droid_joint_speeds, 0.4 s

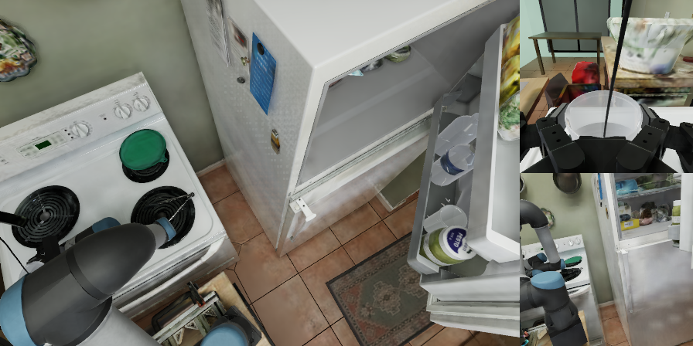R joints -100 -51 122 -193 -18 -57, -268 577 133, -91 33 -26, 34 94 0, 77. Camera 152 13 1058, 30 28 -91, 67 -74 0

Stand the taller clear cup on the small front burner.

[0.00, 0.00, 0.00, -0.01, 0.00, 0.01, 0.00]
